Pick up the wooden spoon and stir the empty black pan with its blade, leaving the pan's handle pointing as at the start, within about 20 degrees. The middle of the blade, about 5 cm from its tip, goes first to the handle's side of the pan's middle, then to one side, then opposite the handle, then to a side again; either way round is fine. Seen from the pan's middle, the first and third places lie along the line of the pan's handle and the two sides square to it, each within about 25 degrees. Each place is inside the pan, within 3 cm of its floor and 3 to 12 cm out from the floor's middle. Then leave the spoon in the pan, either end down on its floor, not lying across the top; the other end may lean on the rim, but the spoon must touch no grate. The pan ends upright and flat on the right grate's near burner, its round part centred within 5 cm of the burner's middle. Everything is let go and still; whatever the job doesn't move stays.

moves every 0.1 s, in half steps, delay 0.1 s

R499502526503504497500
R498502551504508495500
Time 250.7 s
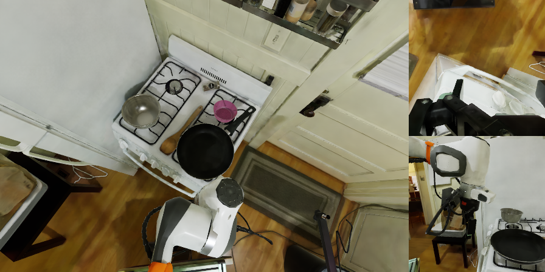C572 R493702244473595487404473503087e478613141

R496504581507512492500
R493504603508516491500
R490504616508518491500
R492504594505514494500
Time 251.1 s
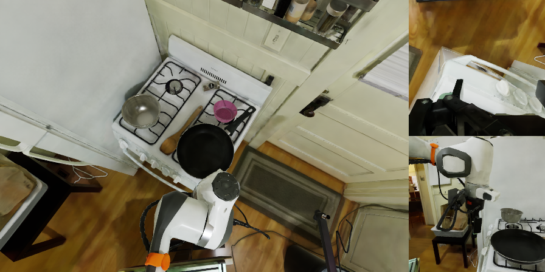C572 R493703256477597492403478508087e478613147

R492504594505514494495
R493502600505516494495
R492500610508516494495
R492500591507514495500
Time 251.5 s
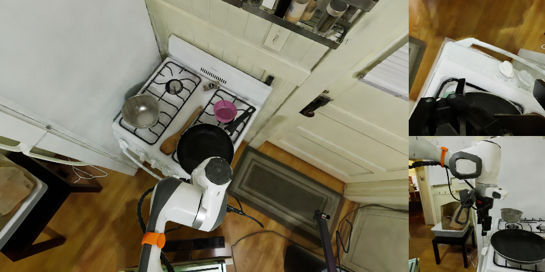C572 R492704266480598495403481512082e477613155

R492502594507514495500
R493502600507514495500
R492502610508516494500
R492500591507514495500
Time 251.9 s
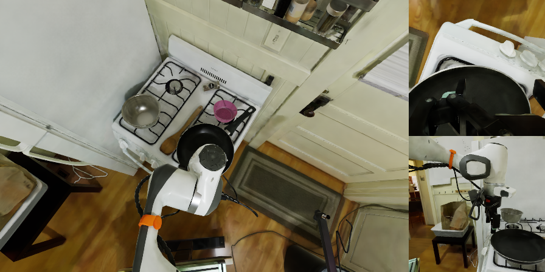C572 R492704278483599499403483516082e476614163

R491504596507514495492
R490504600507514495492
R491502611508516494495
R492502591505514497500
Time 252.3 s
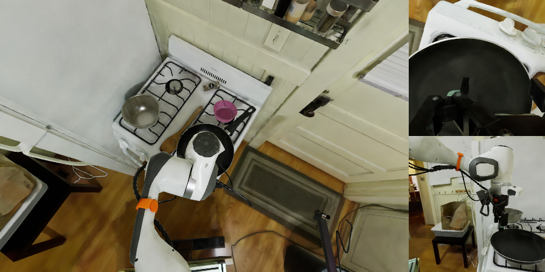C572 R491705289486599503403486521074e475616172

R491504596507514495496
R492504601507514495500
R491504611508516494500
R491504593507512495500
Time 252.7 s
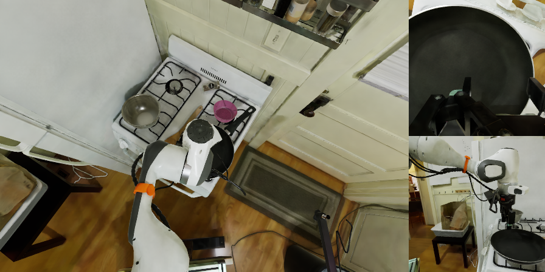C572 R490706302490599506404489526070e473620181

R490506597507514495495
R490508603507514495495
R489506613510516495500
R492506594508514497500
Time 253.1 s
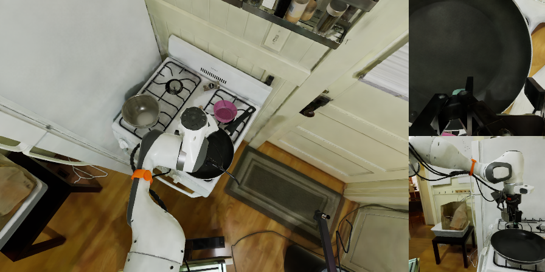C572 R489707313494599509405491530065e472624189

R493508597510514495495
R492508601510516495495
R489508613509516492500
R492508594508514494500
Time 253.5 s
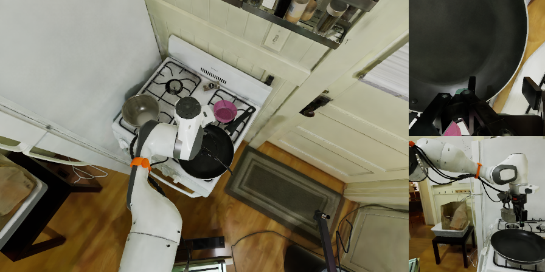C572 R488708324497599513407493535060e471630197

R493512597509516492500
R497516601511518491500
R499516611510520488500
R502512592509516489500
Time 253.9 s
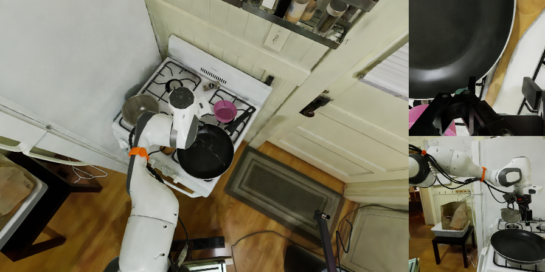C572 R485711338501598517410494542060e469639207

R507524593510518485500
R511534591513522482500
R514538594514524481500
R511530579513520482500
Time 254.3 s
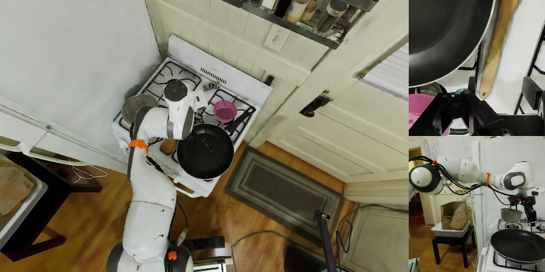C572 R486716348508597521414496550060e468647214

R514534560510516485500
R517534547509514487500
R521532537508512488500
R521528531506510490500
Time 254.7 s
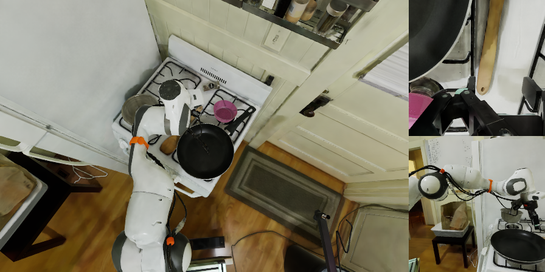C572 R486721353513596523416498555060e467653218

R519524527506508490500
R516518524508506491500
R514516520507506492500
R513514519507506492500
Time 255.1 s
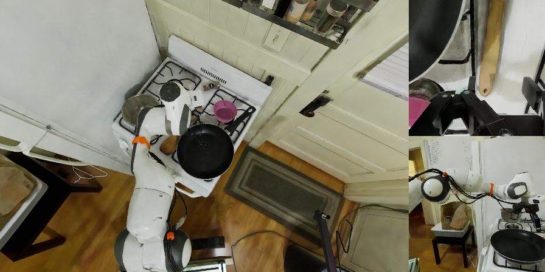C572 R488725355515596524417499556060e467656219

R512514516505506491500
R512514516505506491500
R511510515504506493500
R509506514504504493500
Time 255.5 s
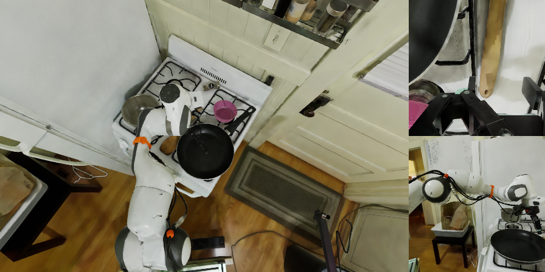C572 R488728356516595525418499558060e466657220

R509500511504504495500
R509498511504504495500
R509496511504504495500
R509496511504504495500
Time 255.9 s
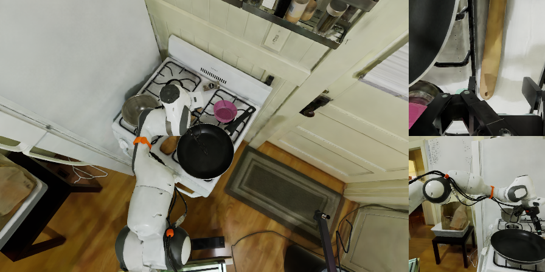C572 R489728356517595525419499559060e466658220

R508498509502502494500
R503500508
R500502506
hold
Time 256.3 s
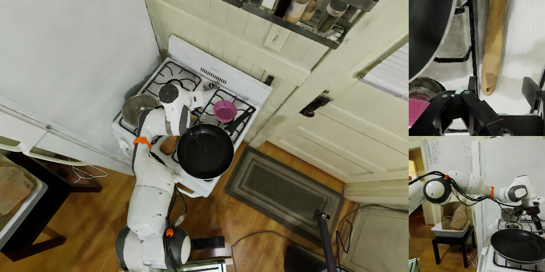C572 R489728357519595526419500559060e466659220

hold
hold
hold
hold
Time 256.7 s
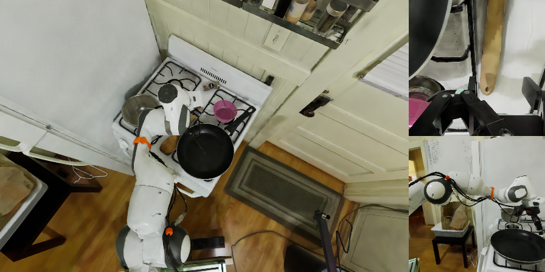C572 R489728358520594526419501559060e466659221

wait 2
R511506499499500502480
R521514503499500502480
R521530503500500503484
R516540503500498503493
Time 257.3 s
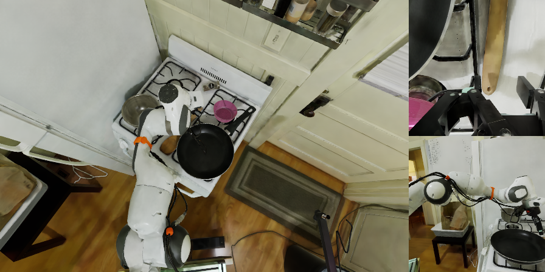C572 R492729358520594526420501560040e466660221

R507542504
R502540501
R497532500
R497524497
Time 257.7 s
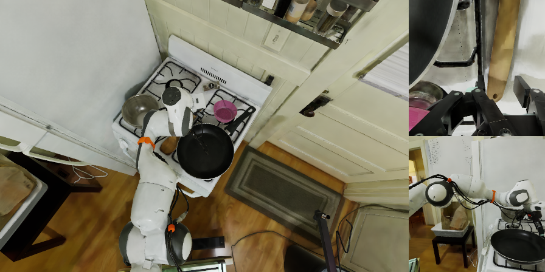C572 R493735359521594526420502560040e467662222

R497522495
R497520492
R495522490
R494520489
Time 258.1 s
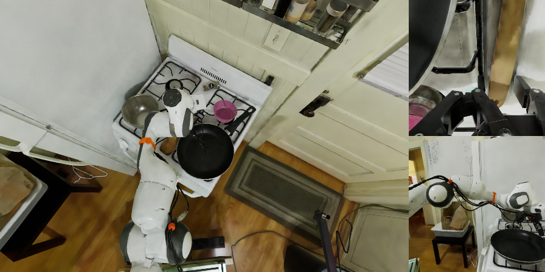C572 R493737359521594526420501560040e467663222

R491518489499498504460
R492518488499498504460
R492518485498498506463
R494520482496500505473
